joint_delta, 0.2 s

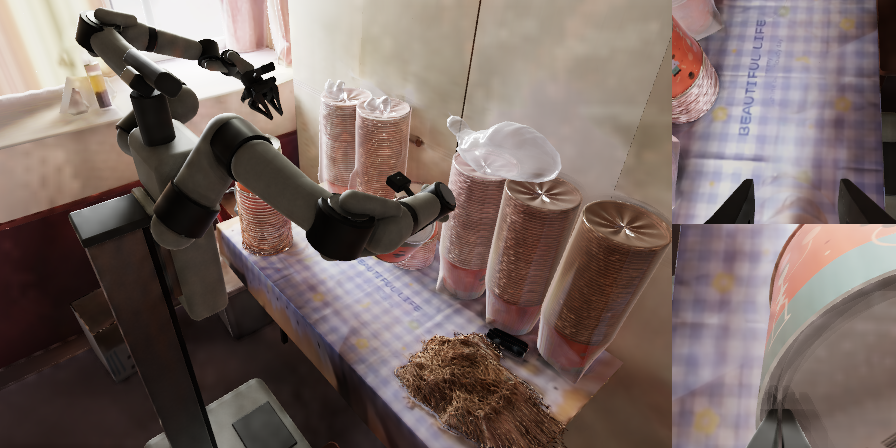R joints -48 73 -51 -103 28 1 -67, 427 -210 331, -3 63 -77, 100 4 -1, 1. L joints -26 121 -22 -126 66 -17 -66, 375 245 487, 12 -76 -64, -99 -9 -9, 32. Camera -225 -815 991, 49 64 -59, 79 -61 0

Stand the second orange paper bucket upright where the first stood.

R509534504482596460517499 L538412534527546513471501
